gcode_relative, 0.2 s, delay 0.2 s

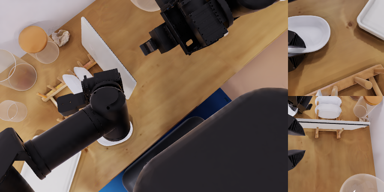R 326 -134 241, 31 21 -93, -1 -98 -22, 27. L 269 72 24, -23 20 -95, 88 -38 -29, 9. Camera 159 24 887, 12 -9 -99, -63 -78 0

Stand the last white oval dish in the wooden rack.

T1 G91 G1 X0.0 Y0.0 Z0.0 A0.0 B0.0 C0.0 S27.9
T2 G91 G1 X-0.3 Y0.2 Z20.3 A-2.2 B-1.5 C-1.9 S0.0
